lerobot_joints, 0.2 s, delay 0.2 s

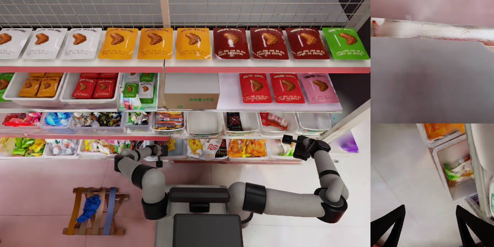R joints -76 94 -86 -90 11 5 -56, 301 -535 540, 11 -4 -99, 91 -39 12, 69. L joints -43 38 -86 -68 -81 -10 -24, 412 234 218, 34 3 -94, -6 100 1, 62. Camera -106 33 1592, 47 2 -88, 2 -100 -1
{"right_j1.pos": -75.7, "right_j2.pos": 93.9, "right_j3.pos": -85.9, "right_j4.pos": -89.7, "right_j5.pos": 11.5, "right_j6.pos": 5.3, "right_j7.pos": -55.6, "right_grip.pos": 76, "left_j1.pos": -42.7, "left_j2.pos": 37.9, "left_j3.pos": -86.1, "left_j4.pos": -68.3, "left_j5.pos": -81.1, "left_j6.pos": -10.2, "left_j7.pos": -24.3, "left_grip.pos": 69}

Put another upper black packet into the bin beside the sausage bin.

{"right_j1.pos": -75.7, "right_j2.pos": 93.9, "right_j3.pos": -85.9, "right_j4.pos": -89.7, "right_j5.pos": 11.5, "right_j6.pos": 5.3, "right_j7.pos": -55.6, "right_grip.pos": 77, "left_j1.pos": -44.2, "left_j2.pos": 39.6, "left_j3.pos": -87.0, "left_j4.pos": -71.1, "left_j5.pos": -80.0, "left_j6.pos": -10.3, "left_j7.pos": -25.2, "left_grip.pos": 23}
